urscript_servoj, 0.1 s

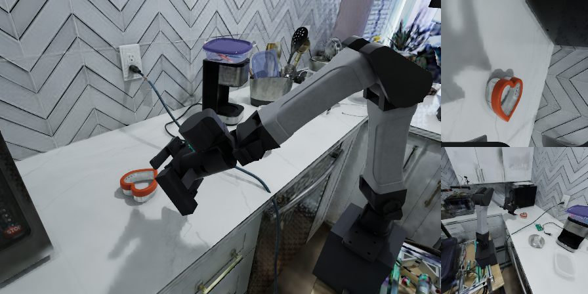R joints 46 108 65 6 17 -79, 413 293 113, 75 35 -57, 51 25 82, 73. Camera -4 574 488, 57 -63 -53, -72 -69 5
servoj([0.7965, 1.8798, 1.1422, 0.1068, 0.2951, -1.3740])
rq_move(3)

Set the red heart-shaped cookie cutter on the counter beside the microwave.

servoj([0.7983, 1.8653, 1.1355, 0.1050, 0.3010, -1.3705])
rq_move(0)
